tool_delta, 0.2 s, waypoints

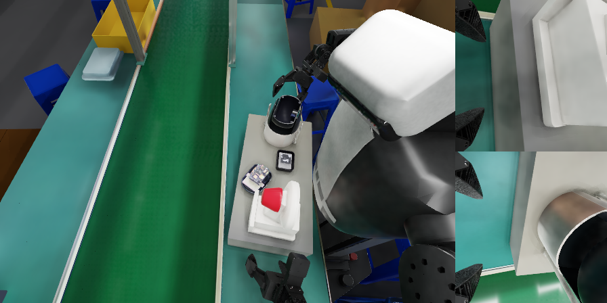R 235 783 727, -53 79 -32, -85 -52 13, 92. L 125 854 105, -9 76 64, 95 26 -17, 92. Camera 922, 0 85 52, 100 0 0

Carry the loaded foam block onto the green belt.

R498480527496506500500 L500500500500500500499
